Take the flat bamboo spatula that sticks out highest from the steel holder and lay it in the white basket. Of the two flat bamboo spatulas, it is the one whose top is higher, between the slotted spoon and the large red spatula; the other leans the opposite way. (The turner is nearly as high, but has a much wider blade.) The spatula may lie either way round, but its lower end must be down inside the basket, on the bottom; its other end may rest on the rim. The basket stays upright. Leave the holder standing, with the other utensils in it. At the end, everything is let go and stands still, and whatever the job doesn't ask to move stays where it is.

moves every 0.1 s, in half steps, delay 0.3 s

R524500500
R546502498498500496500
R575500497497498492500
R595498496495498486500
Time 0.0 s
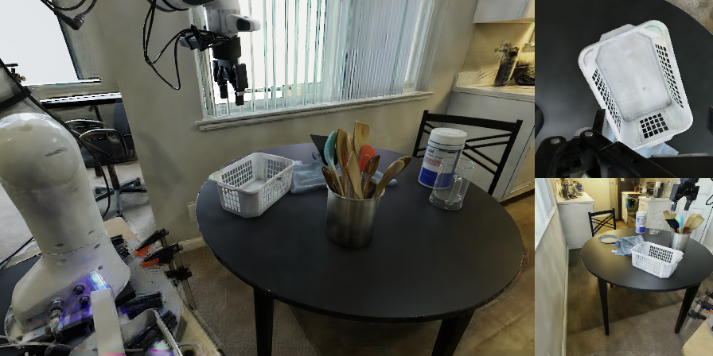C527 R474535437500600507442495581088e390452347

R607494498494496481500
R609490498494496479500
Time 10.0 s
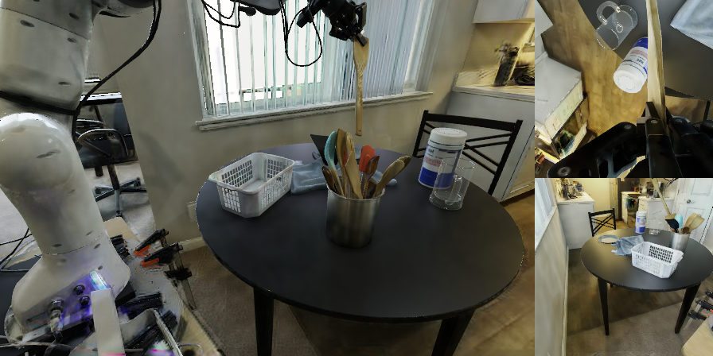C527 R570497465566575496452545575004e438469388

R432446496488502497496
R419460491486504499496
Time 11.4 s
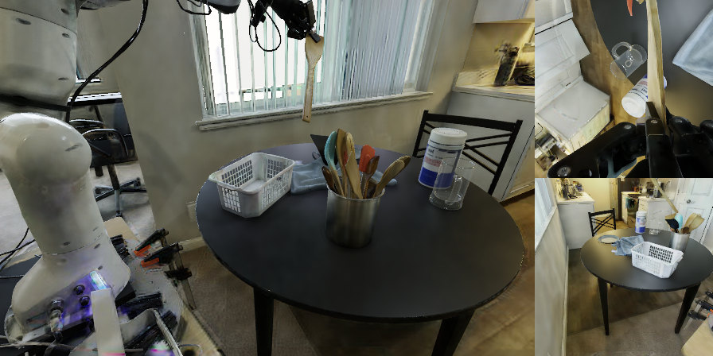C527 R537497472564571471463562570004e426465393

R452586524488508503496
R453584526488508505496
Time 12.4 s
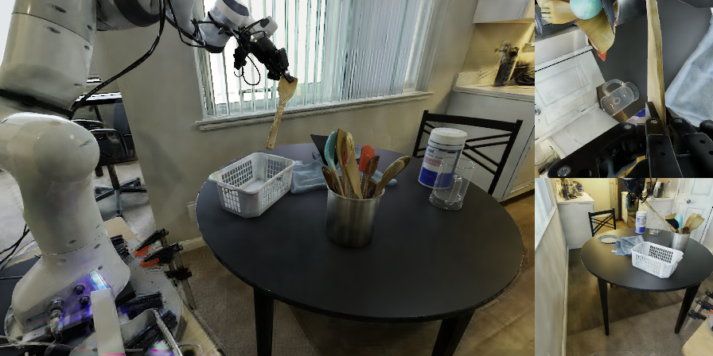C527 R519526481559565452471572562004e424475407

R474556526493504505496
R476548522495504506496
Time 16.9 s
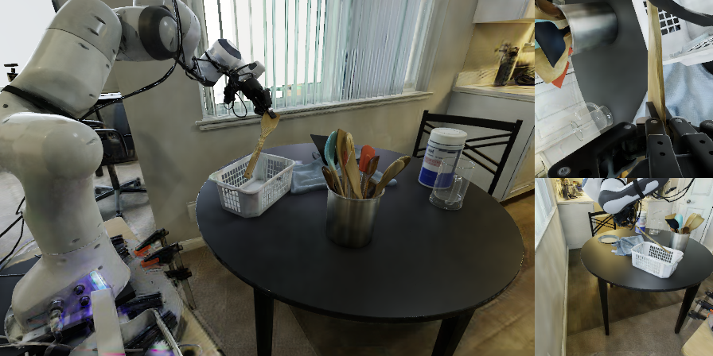C527 R504559491554563444470576557004e424490420

R508554503502504496496
R508550503502504496496
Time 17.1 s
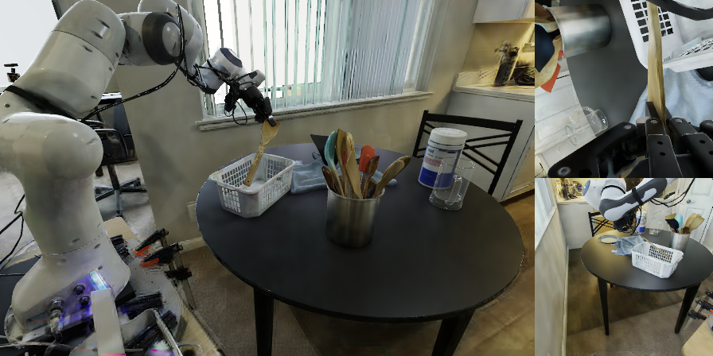C527 R504566491554563444470577557004e425493421

R506550503502504496496
R506544501502504496496
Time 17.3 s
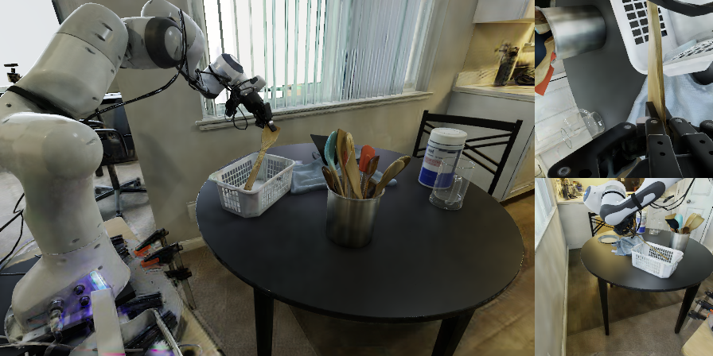C527 R505570491554563443470577557004e425494422

R506538501502504496496
R508532501502504496496
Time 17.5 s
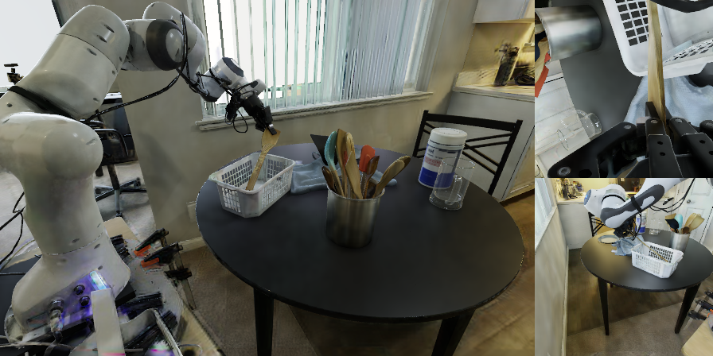C527 R505574491554563443470577557004e426496423

R508524501502504496496
R508524501502504496496
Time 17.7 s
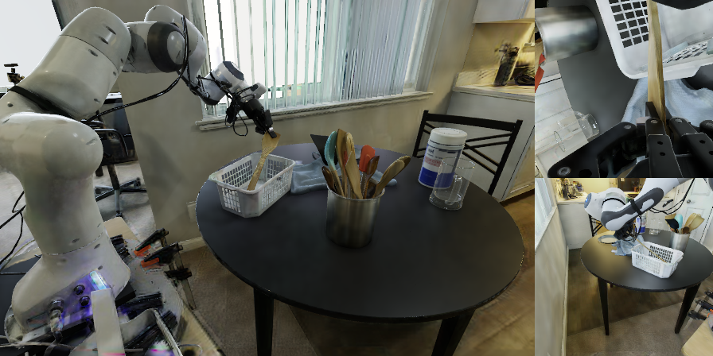C527 R504577491554563443470577556004e426497423

R506524503502504496496
R506526501502504496496
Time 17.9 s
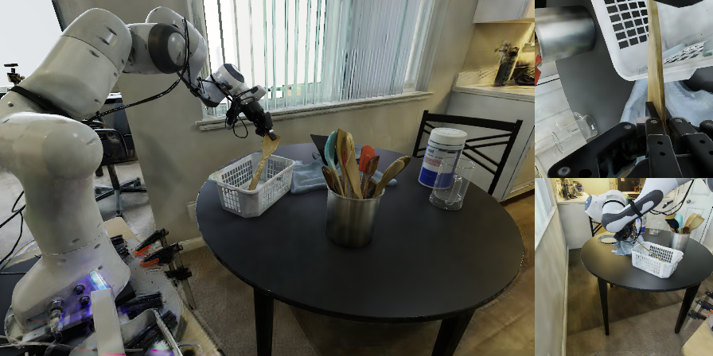C527 R504578491554563443470577556004e426497424

R506524501502504496496
R506520501502504496496
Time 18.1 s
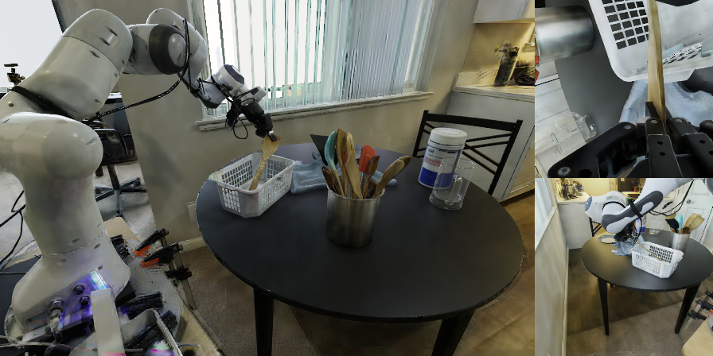C527 R505580491554563443470577556004e426498424

R508514501502504496496
R508510501502504496496
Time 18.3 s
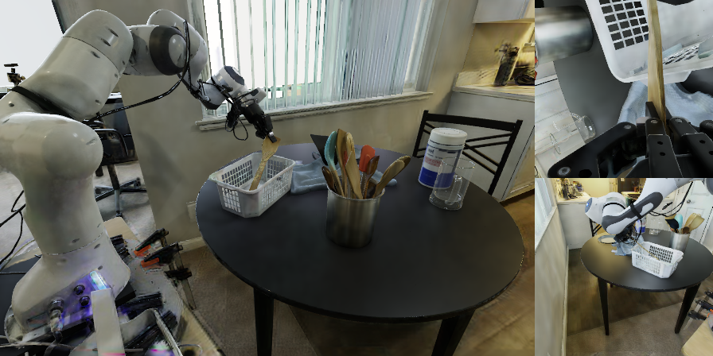C527 R505581491554563443470577557004e426498424

R508508501502504496496
R506508501502504496496
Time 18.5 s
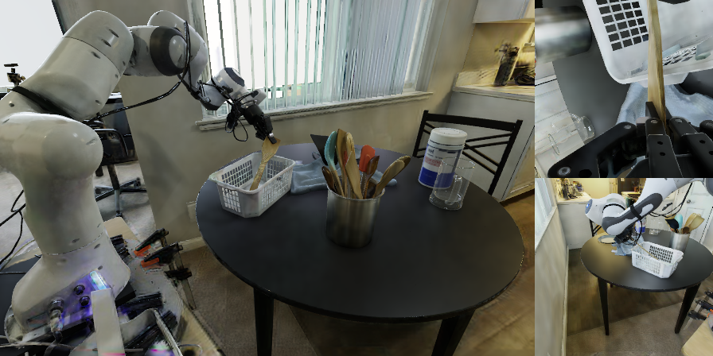C527 R504582491554563443470577557004e426499424

R506508503502504496496
R506508503
R504506502
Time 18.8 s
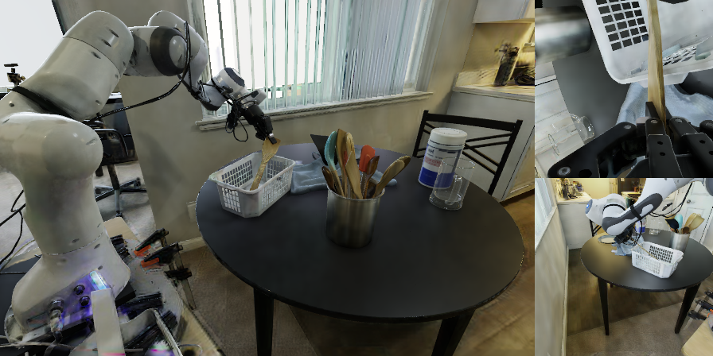C527 R505582491554563443470577557004e426499424

R504502504
R504500504
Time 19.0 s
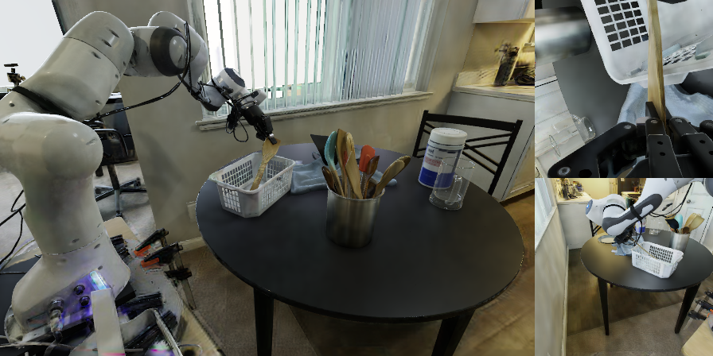C527 R505582491554563443471577557004e427499424

R502500504
R502500504
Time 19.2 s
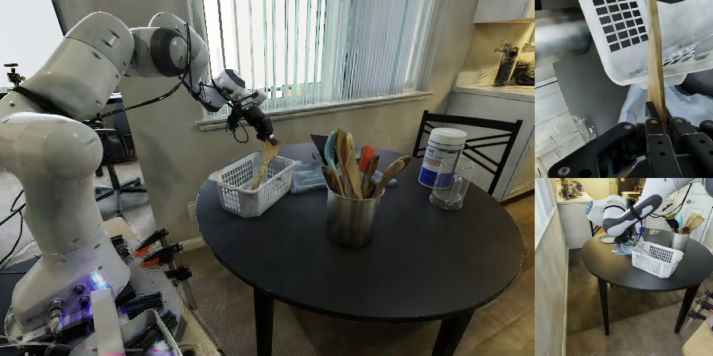C527 R505583491554562443472577558004e427499424

hold
hold
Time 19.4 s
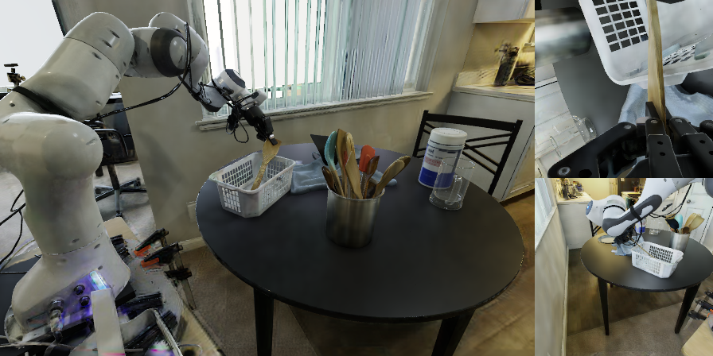C527 R505583491554562443472577558004e427499424

hold
hold
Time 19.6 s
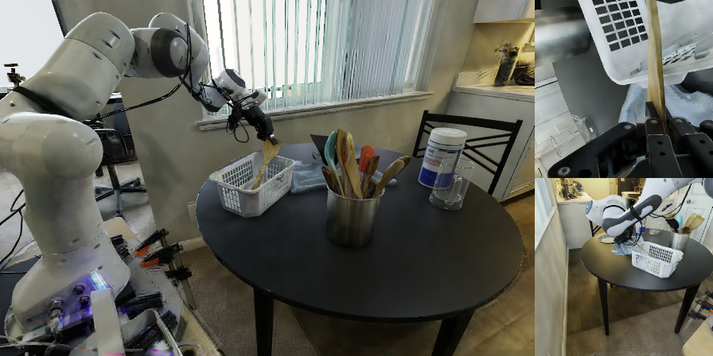C527 R505583491554562443472577558004e427500425

hold
hold
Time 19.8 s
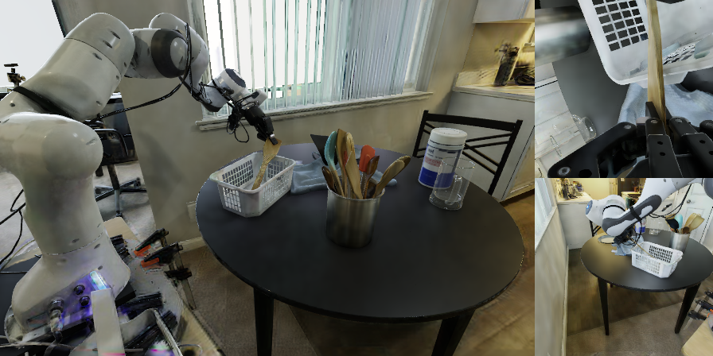C527 R506583491554563444472576558004e427500425

R498500498498500502540
R498500498498500502540
R498500498498500502540
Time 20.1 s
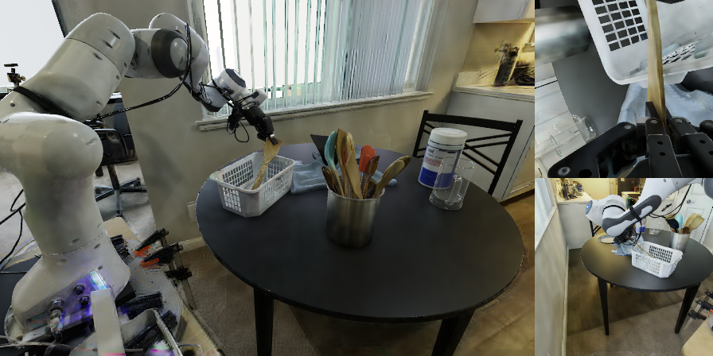C527 R506583491554563444472576558004e427500425

R498496498498500500540
R498492498500500500540
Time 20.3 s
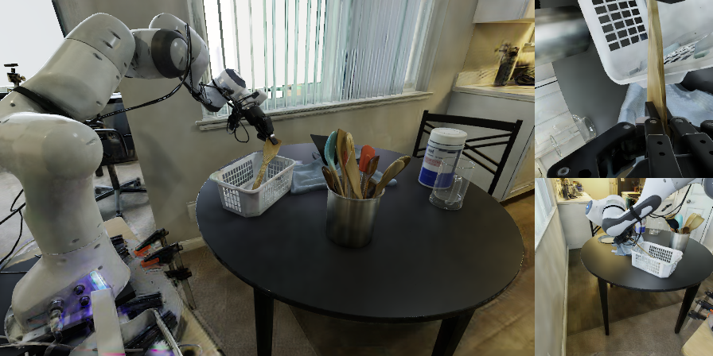C527 R506583491554563444472576558010e427500425

R498490498500500500537
R498492498500500500527
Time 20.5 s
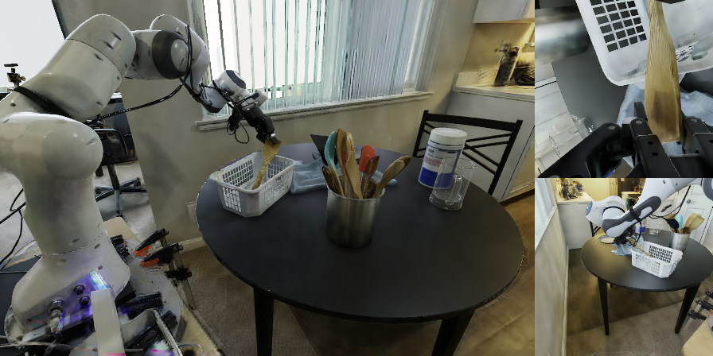C527 R506584491554562443472577558030e427501425

R496492496498500500517
R496494496498500502508
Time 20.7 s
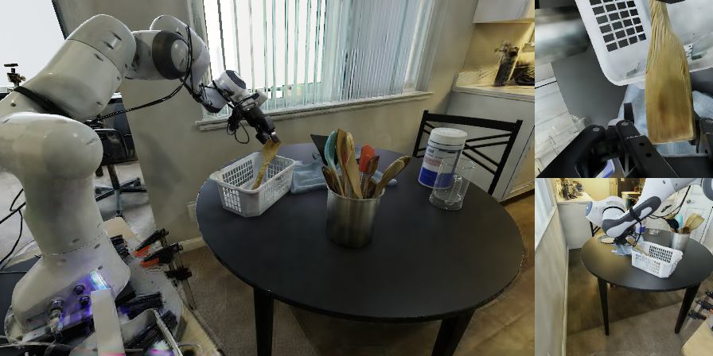C527 R506584492554562443472576558049e427501425

R496496498
R496496500
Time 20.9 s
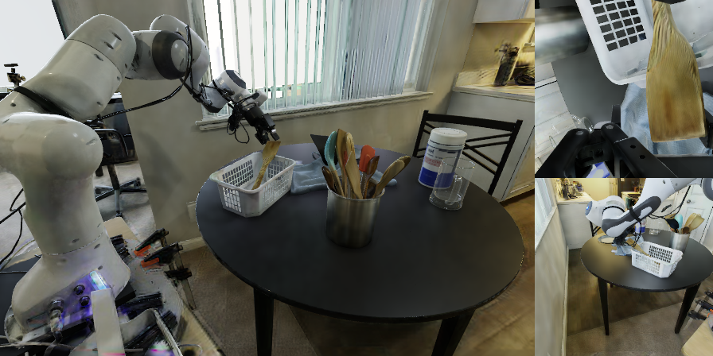C527 R506584492554562443473577558068e427501425

R496498500
hold
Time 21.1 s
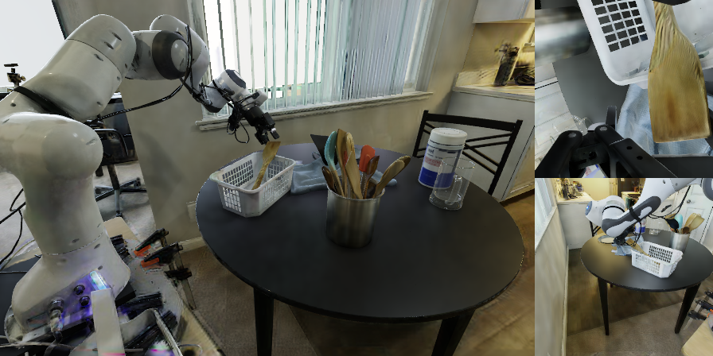C527 R506583491554562443472577558072e427501425

hold
hold
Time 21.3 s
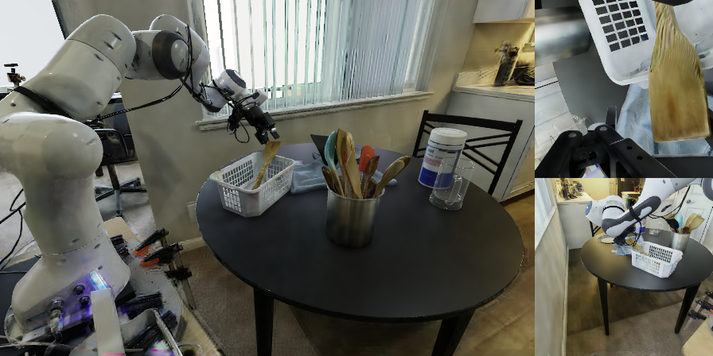C527 R506583491554562443472577558072e427501425

hold
R489488509500500500516
R480476518500500500516
R467458529500500498514
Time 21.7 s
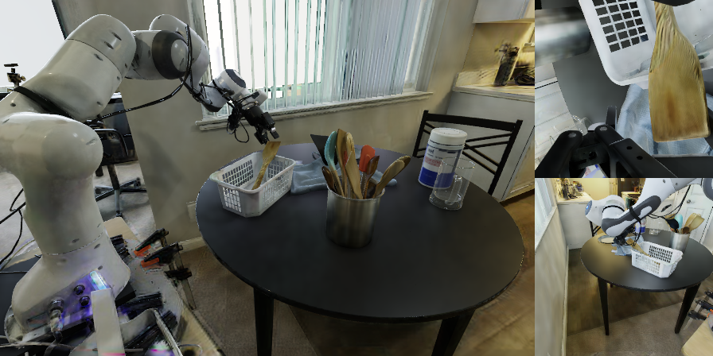C527 R505583491553562443472577558072e427501425

R461446535
R457440532
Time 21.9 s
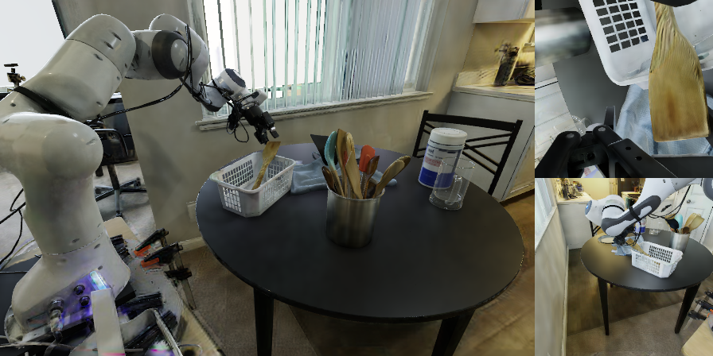C527 R505582492553562443472577557079e427501425

R459436528
R464434519
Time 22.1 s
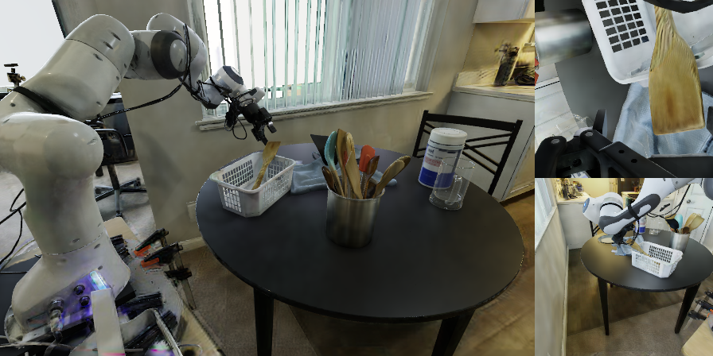C527 R502579493553562443472577557088e425500426

R467434511
R474442504
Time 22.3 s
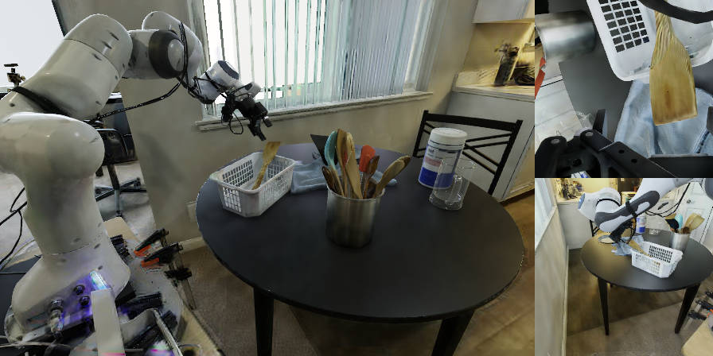C527 R498574496554562443472577557088e423500426

R480450498
R490470497
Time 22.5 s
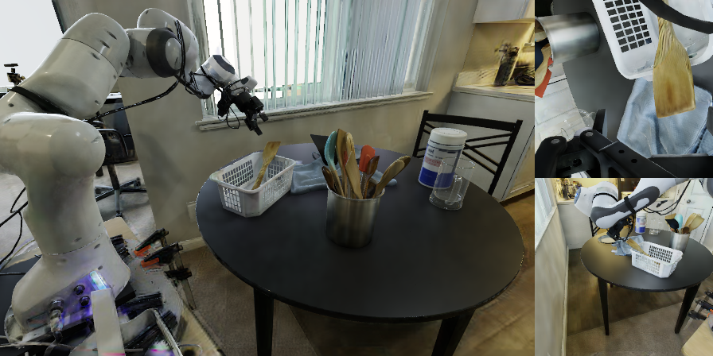C527 R495569497554562443472577557088e421499426

R496486496
hold
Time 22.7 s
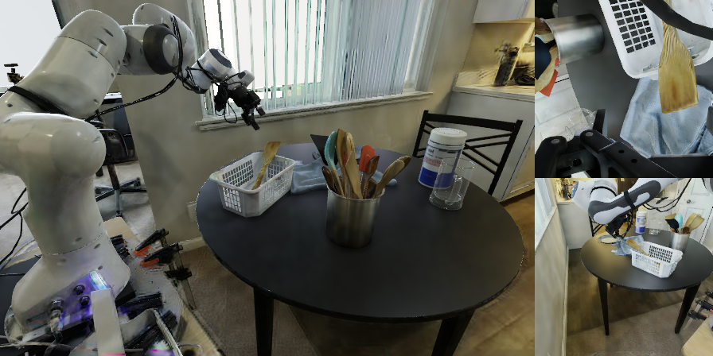C527 R493564498554562443472577557088e420497426

R502506496
R502506496
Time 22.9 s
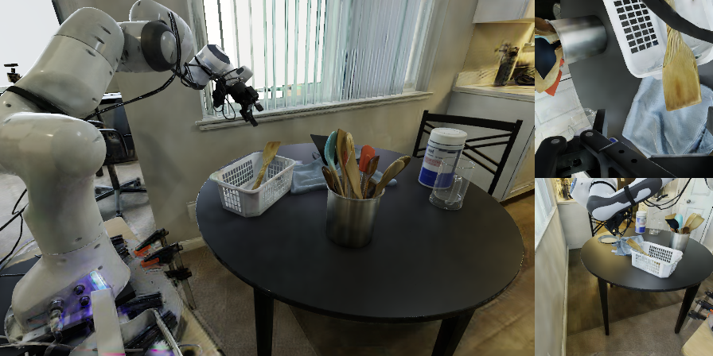C527 R491561498554562443472577558088e420496425

R502506496
R502506498
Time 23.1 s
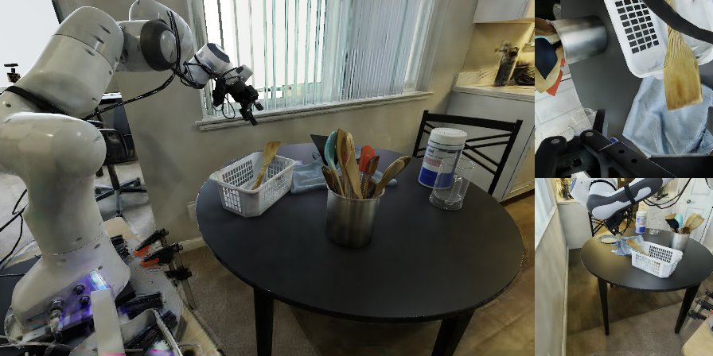C527 R491560498554562443472577558088e419496425

R504504498
R504502500
R504500500
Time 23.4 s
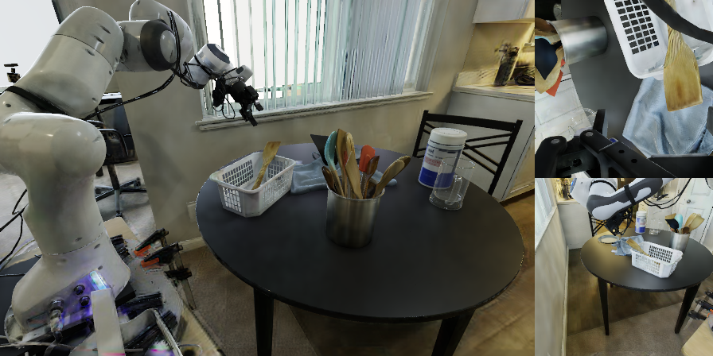C527 R491561497553562443472577557088e419496425

R504500502
R504500502
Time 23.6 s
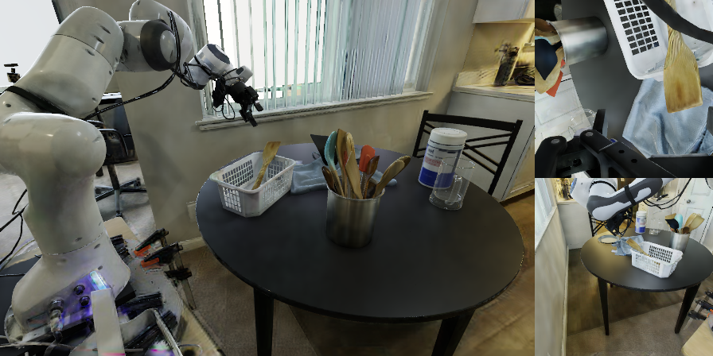C527 R491561497553562442472577557088e419496425

R504500502
R504500502
R504500502
R504500502
R504500502
R504500502
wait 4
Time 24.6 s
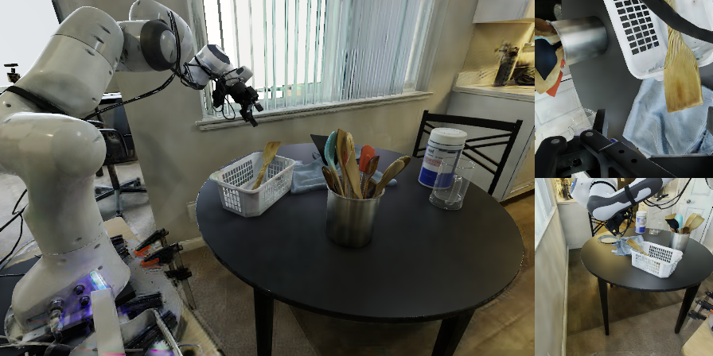C527 R492561497553562443472577557088e420496425

hold
hold
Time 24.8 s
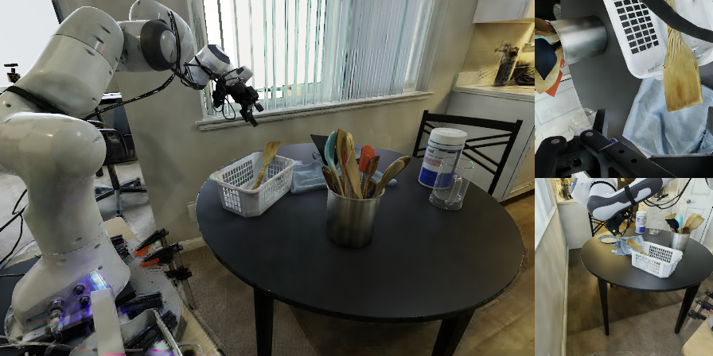C527 R492561497554562443472577558088e420496425

hold
hold
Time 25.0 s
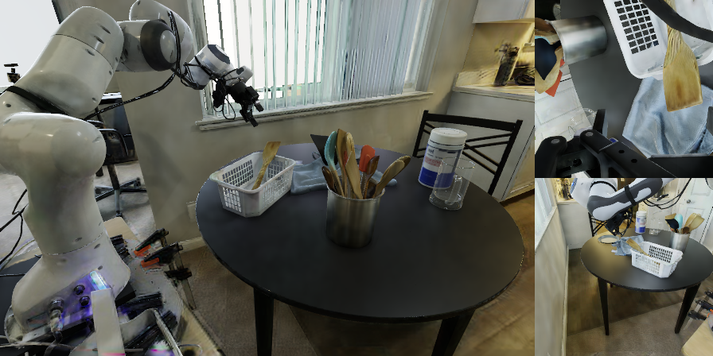C527 R492561497554562443472577558088e420496425

hold
hold
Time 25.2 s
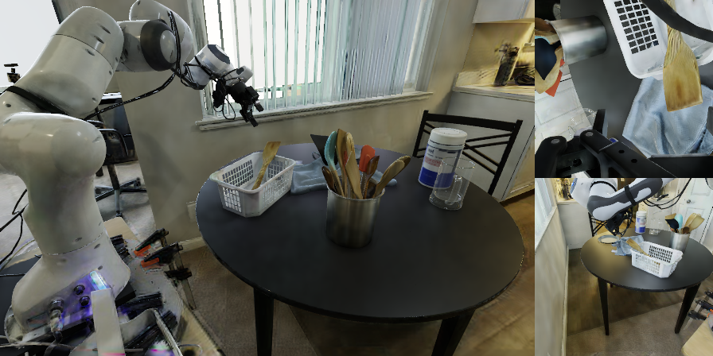C527 R492561497554562443472577558088e420496425

done
